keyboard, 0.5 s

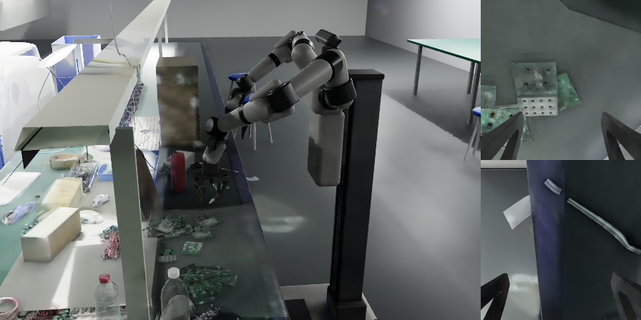R -37 686 2174, 1 100 -2, -99 1 -11, 89. L -101 738 1649, 0 100 1, 83 -1 56, 69. Camera 828, 0 34 94, 100 0 0

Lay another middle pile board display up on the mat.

L> a2 f10 s30 q2 x1
